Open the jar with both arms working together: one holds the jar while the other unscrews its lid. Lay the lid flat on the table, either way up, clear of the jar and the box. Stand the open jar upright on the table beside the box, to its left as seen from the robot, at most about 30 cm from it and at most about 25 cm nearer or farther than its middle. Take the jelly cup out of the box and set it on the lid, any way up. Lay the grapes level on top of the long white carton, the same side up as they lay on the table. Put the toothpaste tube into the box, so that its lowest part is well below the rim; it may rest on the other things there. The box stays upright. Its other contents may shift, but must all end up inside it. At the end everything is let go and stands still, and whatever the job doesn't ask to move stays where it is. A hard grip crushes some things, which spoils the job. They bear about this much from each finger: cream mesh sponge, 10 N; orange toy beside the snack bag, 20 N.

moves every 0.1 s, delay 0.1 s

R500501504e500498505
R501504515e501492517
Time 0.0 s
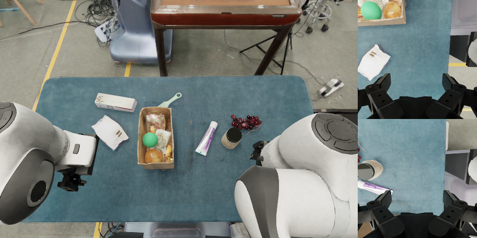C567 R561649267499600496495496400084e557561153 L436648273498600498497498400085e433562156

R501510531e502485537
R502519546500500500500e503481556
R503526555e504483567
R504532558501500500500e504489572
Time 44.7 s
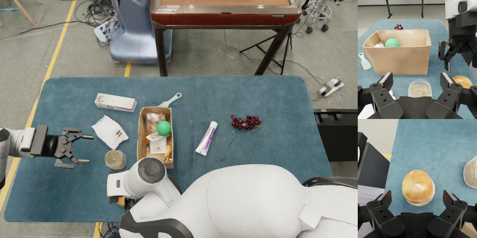C567 R454698256459590487487508599085e555567231 L426673293589546502501502400078e416561220

R502471497498506498500 L516496503500500503500
R504462498498507496500 L522499505500500504500
R504476500498505497500 L515499504500500503500
R514482501498506497500 L517500505500500503500
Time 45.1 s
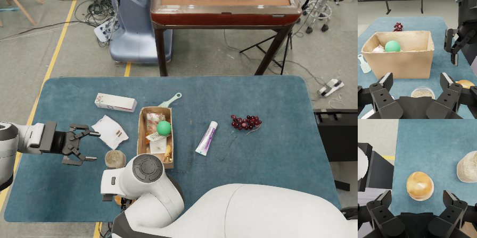C567 R455687256461592489495510599085e560561221 L433672295587549501500502400078e420559217

R524482501497509496500 L523502506499500504500
R520486501498506496500 L522502506499500504500
R520494501499504497500 L523500506500500504500
R526499500498506498500 L522500506500499504500
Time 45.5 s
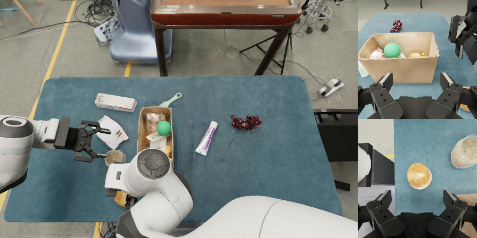C567 R462681257465593489506514599085e567559213 L442672297585553500499502400078e424557215

R537499503498507497500 L533501508500500506500
R536498503498507498500 L537501509500500506500
R532499501499507497500 L532501508500499505500
R532500501499507497500 L529502508500500505500
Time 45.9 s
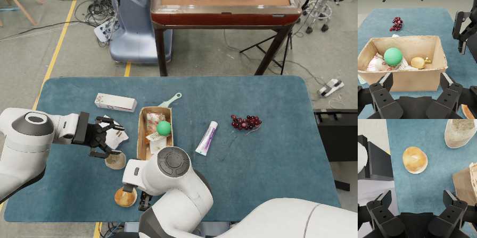C567 R476681259468594490517516597085e577559210 L455672301581559501499502400078e429556212

R534499502498507497500 L531501508500500506500
R534498503499507497500 L533500509500500505500
R534499502499507497500 L532501509500500505500
R533500501499507497500 L531502509500500505500
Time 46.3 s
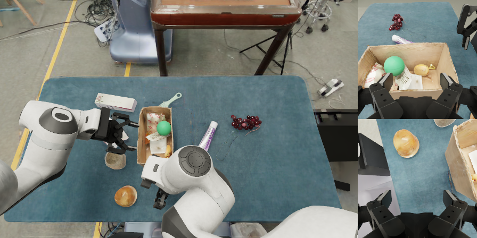C567 R492681260472596492530517594085e588561202 L470672304576565500498502400078e433556211

R534499502499507497500 L532501511500500505500
R534498502499507497500 L532501510500500505500
R533499502499507497500 L531502510500500505500
R533499502499506497500 L531502510500500505500
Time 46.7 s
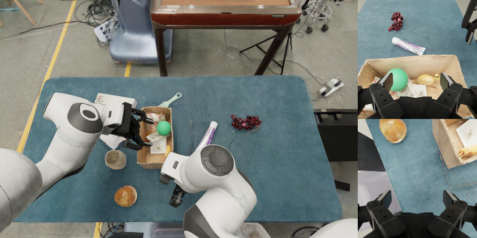C567 R507681261475597492540518590085e596563194 L484672308571571500498503400078e436556213

R533499502499507497500 L532501510500500506500
R533499502499507497500 L532501511500500506500
R533500502500507497500 L532501510500500505500
R533500502500507497500 L531502510500500505500
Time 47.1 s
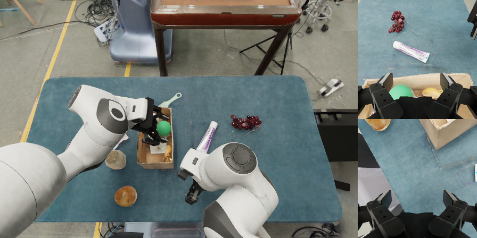C567 R519681263479597493549517585085e601565187 L496672311566575500497503400078e439557215

R533499502500507497500e514510479 L530503511500500506500
R534499502499507498500e514511480 L532501511500500506500
R533500502499507498500 L532501510500500505500
R533500503499507497500 L531501510500500505500
